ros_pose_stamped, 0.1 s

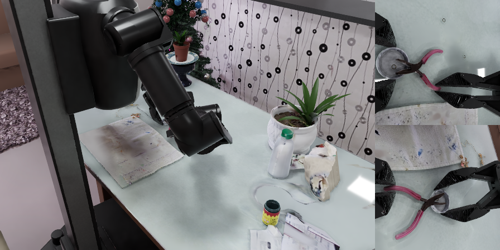R 252 22 12, 0 76 -65, 98 -14 -17, 9. L 294 126 12, 5 -70 -71, -100 -8 0, 48. Camera -358 -986 803, 48 70 -53, 82 -57 0
right_pose: {position: {x: 0.2521, y: 0.0222, z: 0.0122}, orientation: {x: -0.708, y: -0.566, z: -0.263, w: 0.329}}
right_gripper: {position: 0.0091}
left_pose: {position: {x: 0.2942, y: 0.1259, z: 0.0115}, orientation: {x: 0.678, y: -0.629, z: 0.279, w: 0.258}}
left_gripper: {position: 0.0481}

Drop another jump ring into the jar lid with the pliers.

right_pose: {position: {x: 0.2512, y: 0.0227, z: 0.0129}, orientation: {x: -0.707, y: -0.565, z: -0.265, w: 0.333}}
right_gripper: {position: 0.0000}
left_pose: {position: {x: 0.2942, y: 0.1262, z: 0.0113}, orientation: {x: 0.678, y: -0.628, z: 0.279, w: 0.259}}
left_gripper: {position: 0.0399}
